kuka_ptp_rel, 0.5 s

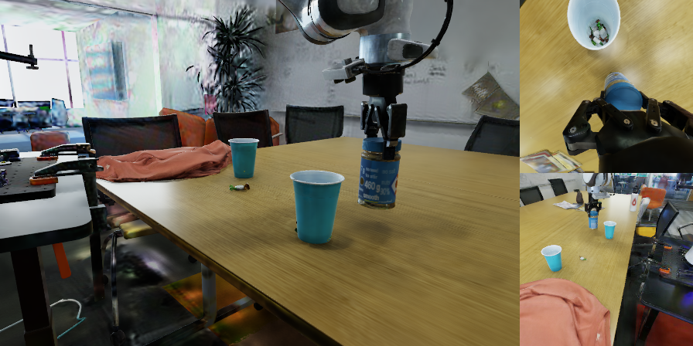R joints -25 59 1 -67 -1 129 0, 703 -311 148, 3 -1 -100, 43 90 0, 73. Camera 158 -759 267, 50 83 -23, 86 -51 0

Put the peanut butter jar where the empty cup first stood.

PTP_REL {A1 0.00, A2 0.05, A3 -0.01, A4 0.07, A5 0.01, A6 0.01, A7 -0.01}
GRIP(32.7)
